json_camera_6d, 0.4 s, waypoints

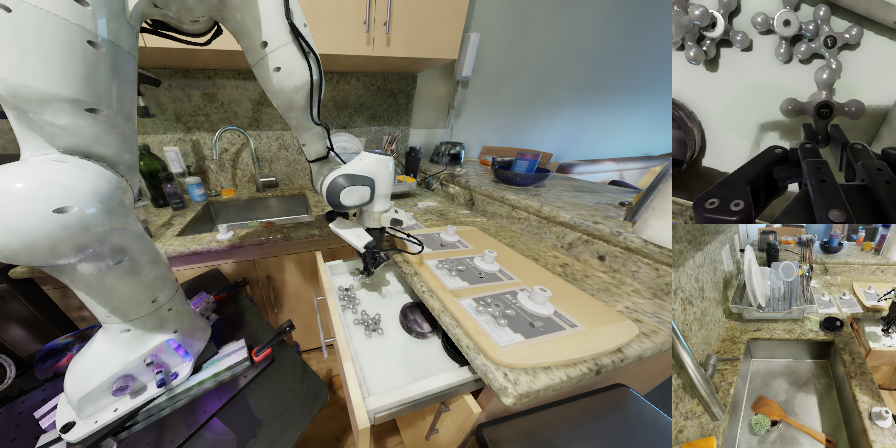R 100 141 617, 1 88 47, -53 -39 75, 15. Camera 534, -2 -89 -46
{"arm": {"position": [0.100, 0.141, 0.617], "rotation": [-0.845, 0.260, -0.467, -0.535, -0.387, 0.751], "gripper": 0.015}}

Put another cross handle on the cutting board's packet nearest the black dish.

{"arm": {"position": [0.116, 0.001, 0.552], "rotation": [-0.882, 0.191, -0.431, -0.471, -0.403, 0.784], "gripper": 0.000}}
